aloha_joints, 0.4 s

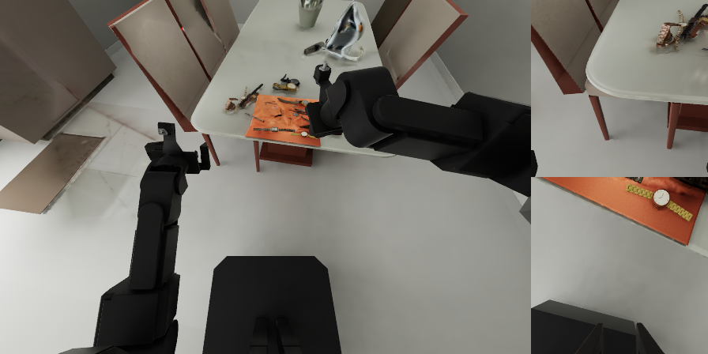R joints -63 32 79 -119 -49 -68 86, 538 -103 179, 42 11 -90, 25 -97 0, 19. L joints -4 -8 2 116 1 1 -42, 540 254 120, 94 7 -33, 3 -99 -13, 99. Torso joints 80. Base. Camera 219 27 491, 50 0 -87, 0 -100 0
[-0.071, -0.147, 0.030, 2.027, 0.017, 0.018, -0.733, 0.99, -1.101, 0.554, 1.372, -2.081, -0.848, -1.180, 1.498, 0.19, 0.080, 0.000, 0.000, 0.000]

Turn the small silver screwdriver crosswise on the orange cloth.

[-0.071, -0.147, 0.030, 2.027, 0.017, 0.018, -0.733, 0.99, -1.101, 0.554, 1.372, -2.081, -0.848, -1.180, 1.498, 0.21, 0.080, 0.020, 0.002, 0.000]
